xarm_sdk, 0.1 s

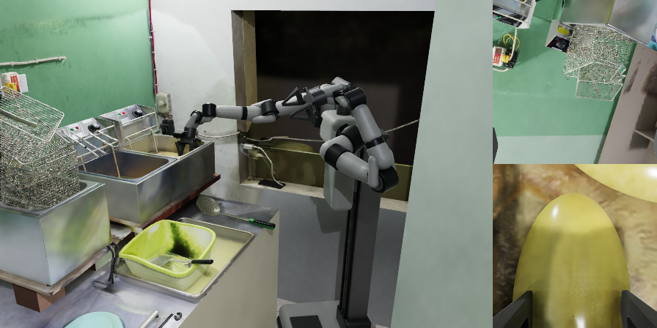R 657 -158 111, 21 37 -90, 88 -48 1, 50. L 272 247 413, 94 1 -34, -11 95 -29, 89. Camera 582 1734 760, -10 -93 -34, -99 11 0
right.set_servo_cartesian([657.2, -157.6, 111.0, 179.5, -25.3, 61.5])
right.set_gripper_position(471)
left.set_servo_cartesian([272.1, 247.1, 412.7, -139.6, 63.7, -136.1])
left.set_gripper_position(844)

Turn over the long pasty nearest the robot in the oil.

right.set_servo_cartesian([660.7, -163.6, 107.1, 180.2, -26.4, 60.7])
right.set_gripper_position(475)
